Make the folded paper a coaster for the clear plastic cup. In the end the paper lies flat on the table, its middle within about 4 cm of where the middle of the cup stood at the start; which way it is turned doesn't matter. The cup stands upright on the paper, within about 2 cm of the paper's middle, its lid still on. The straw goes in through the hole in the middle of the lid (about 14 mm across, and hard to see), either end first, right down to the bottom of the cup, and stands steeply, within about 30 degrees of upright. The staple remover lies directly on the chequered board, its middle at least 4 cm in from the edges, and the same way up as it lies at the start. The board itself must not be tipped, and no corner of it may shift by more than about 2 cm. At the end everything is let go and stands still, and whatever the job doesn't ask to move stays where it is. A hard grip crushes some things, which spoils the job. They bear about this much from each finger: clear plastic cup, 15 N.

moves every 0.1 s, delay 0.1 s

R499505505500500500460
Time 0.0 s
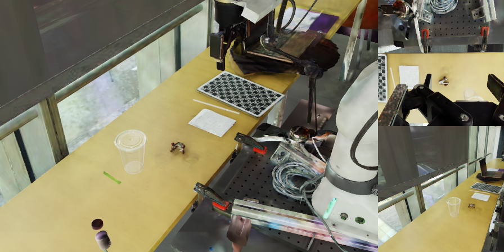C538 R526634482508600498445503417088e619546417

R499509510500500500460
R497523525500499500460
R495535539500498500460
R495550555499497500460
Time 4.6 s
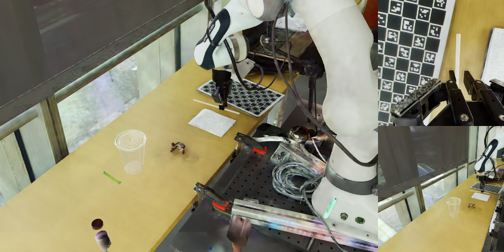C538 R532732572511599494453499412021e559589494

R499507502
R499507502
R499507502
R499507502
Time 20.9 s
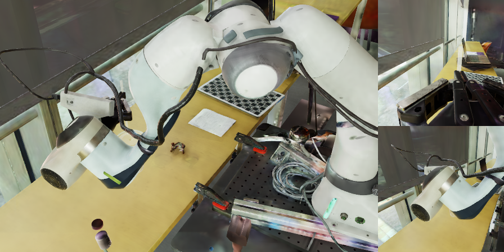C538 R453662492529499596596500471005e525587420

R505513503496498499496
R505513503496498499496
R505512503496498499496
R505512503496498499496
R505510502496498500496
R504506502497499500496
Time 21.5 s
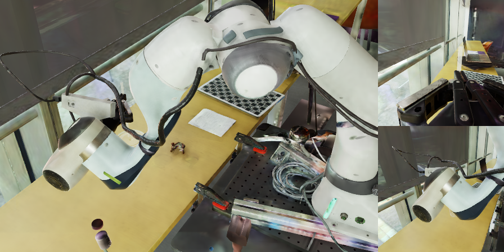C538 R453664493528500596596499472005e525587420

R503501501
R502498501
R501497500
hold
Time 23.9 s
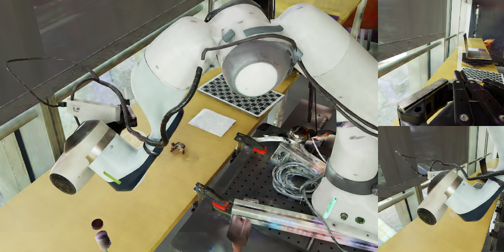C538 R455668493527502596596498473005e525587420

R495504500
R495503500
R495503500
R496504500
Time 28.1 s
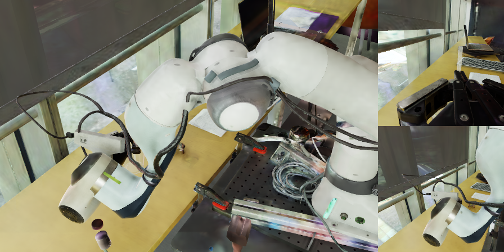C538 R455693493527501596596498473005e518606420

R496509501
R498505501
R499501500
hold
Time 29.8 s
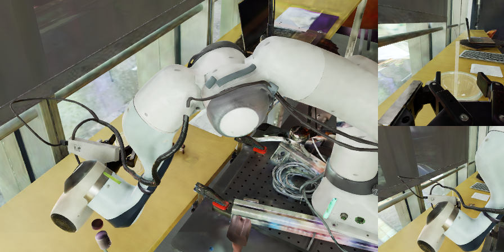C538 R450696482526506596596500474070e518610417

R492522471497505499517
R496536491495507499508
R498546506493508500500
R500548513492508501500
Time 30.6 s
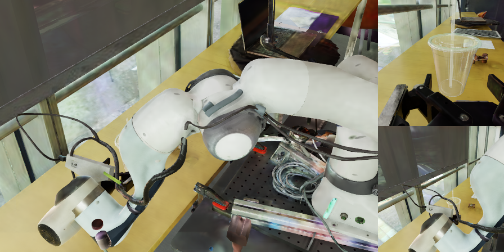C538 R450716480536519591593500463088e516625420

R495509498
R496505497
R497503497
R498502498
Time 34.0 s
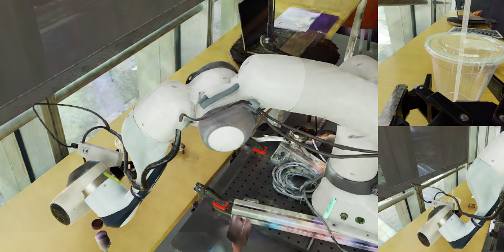C538 R456719496540519590592497460088e516624427

R500502505499496503500
R499502503499496503500
R498501502499496503500
R498501502499496503500
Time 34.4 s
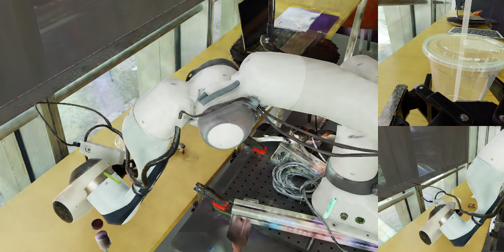C538 R457719497540519590592496460088e516623427

R498502502499497503500
R500502501499498502500
R502502501
R503503500
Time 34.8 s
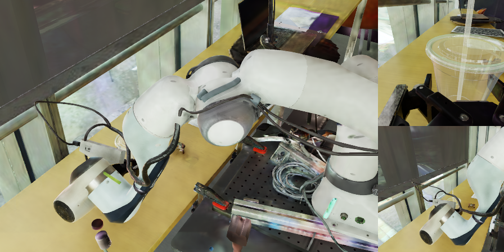C538 R455718497536520591593499463088e516621427

R503503500
R501502500
hold
hold
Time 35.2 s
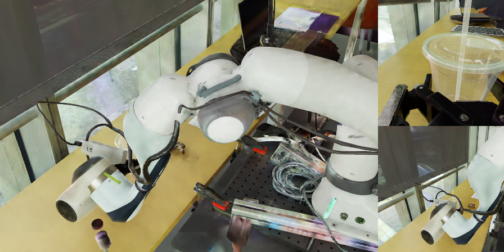C538 R456719497536521591593499463088e516620428

hold
hold
R499500500500500500493
R499500500500500500493
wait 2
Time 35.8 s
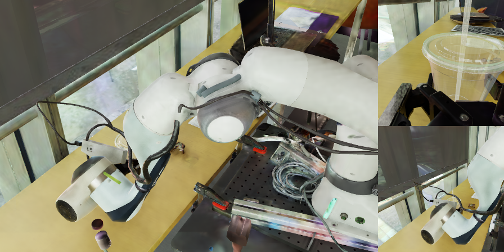C538 R456719497536521591593499463081e516620428

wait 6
R499498500
R499495501
R495487503500499500500
R492481505
R483477511500494499500
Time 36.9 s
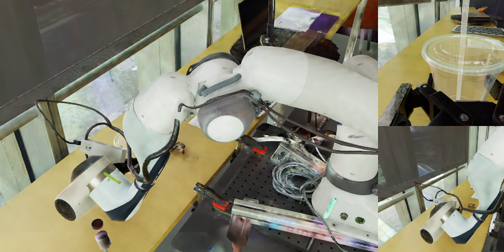C538 R455717498536521591593500463081e516619428

R476477516500491499500
R465483524500485498500
R459489530500481498500
R454494533500478497500
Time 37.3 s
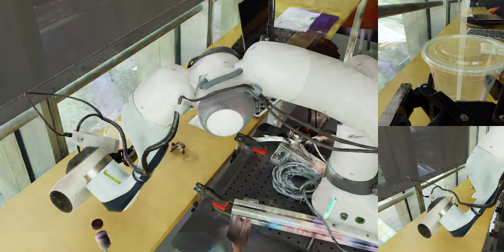C538 R444712503524522595597501475081e516617430

R452497534500477497500
R454500532501479497500
R457503529501480497500
R465509523501484497500
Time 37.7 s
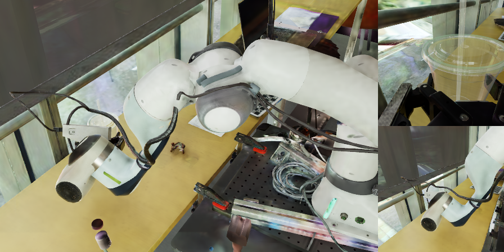C538 R429711513503522597600501497081e516617433

R470516518501488497500
R478521511502492498500
R483523506502495498500
R487520503502496498500
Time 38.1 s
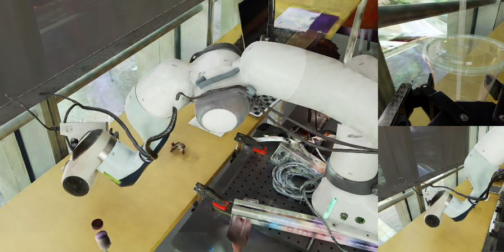C538 R424715518495523597600501505081e516620436

R488516502502497498500
R490510502502498498500
R491505502502498498500
R493503502
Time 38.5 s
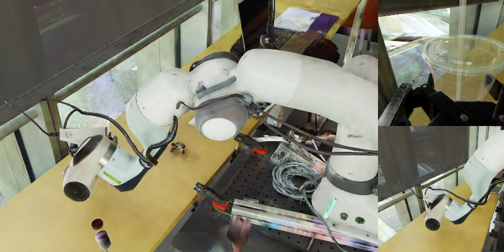C538 R422718517493523597600500507081e516625436

R495502502
R496502502
R496503502
R497503501
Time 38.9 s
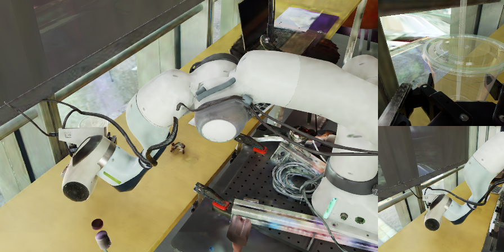C538 R421718518493522597600499507081e516626437

R498503500
R498502499
R499500498
R500499498
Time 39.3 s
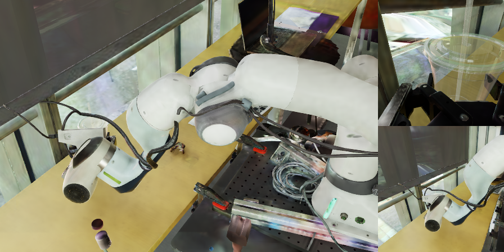C538 R421719518492521598600498508081e516628437

hold
hold
hold
hold
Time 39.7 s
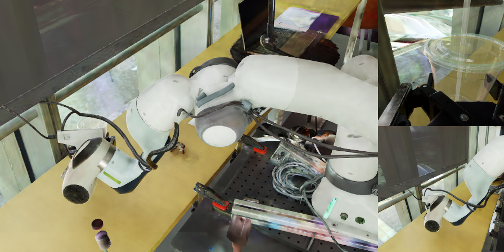C538 R421719518492521598600499508081e516628436

hold
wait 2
R501499495500500500507
R502499490500500500507
R503498475500500500505
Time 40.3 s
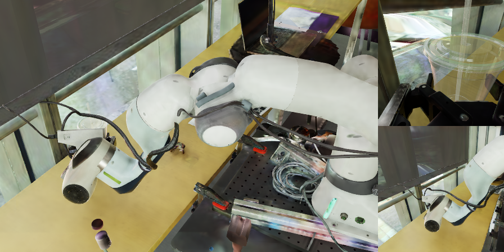C538 R420719517492521597600499508088e516628435

R505497463
R513496451498502500500
R522494445497503500500
R542492452493506500500
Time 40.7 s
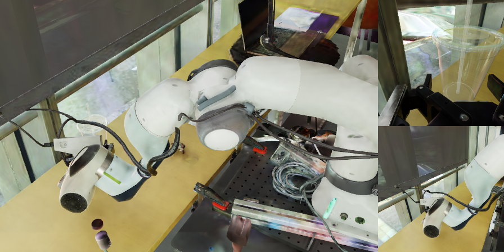C538 R420720506491523597599498510088e516625431

R560492461488508500500
R582491475482511500500
R597491485477512501500
R605491494472512502500
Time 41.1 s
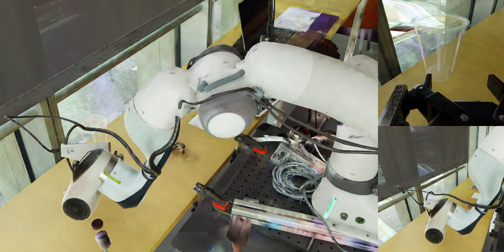C538 R435721497499536593600498502088e518609429

R610491499470512502500
R611491507469512503500
R610491511470512504500
R600491512472511505500
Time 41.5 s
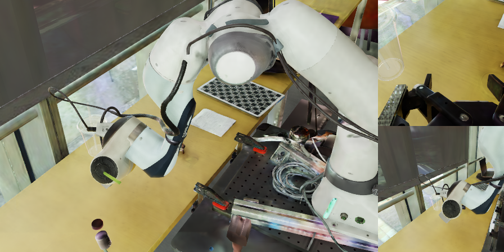C538 R462722502508561579600498491088e526586439

R591491510475510505500
R569491504481507504500
R550491500487504503500
R528492495493501501500
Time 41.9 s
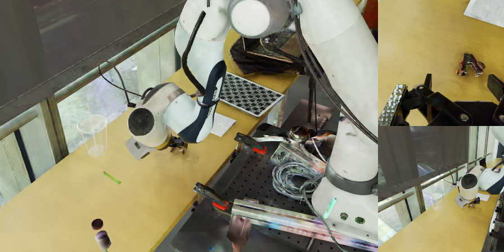C538 R485721507512577563598500481088e536573449

R514494492496499500500
R506495492
R503496493
R503497495
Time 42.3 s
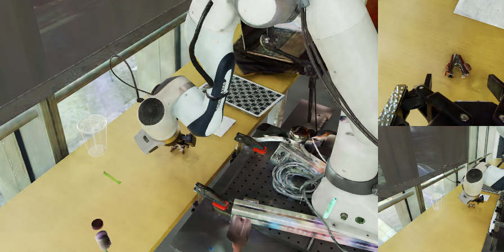C538 R488720506512579560598500480088e539570450

R503496495
R503496496
R502497497
R501497499
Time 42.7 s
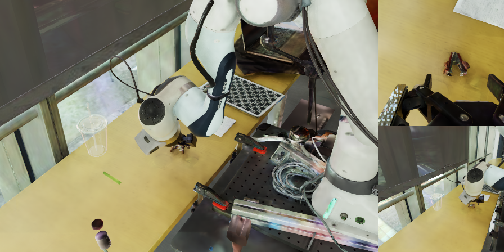C538 R488720505512579560598499481088e540569450

hold
R501500502
R501501503
R500501502
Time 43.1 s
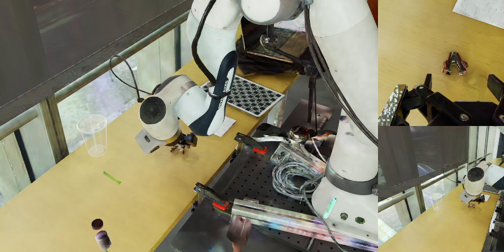C538 R489719505512580559598499481088e540568450

hold
hold
hold
hold
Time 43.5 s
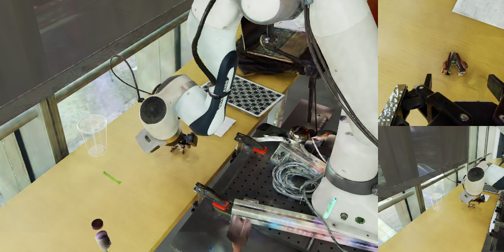C538 R489719505512580559598499482088e541568451

hold
hold
R500503503501500500484
R500506505501501500484
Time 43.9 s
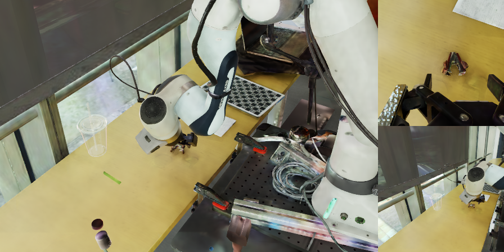C538 R489719505512579560598499482085e540569451

R501513509501501500487
R501520514
R501525518
R499529520
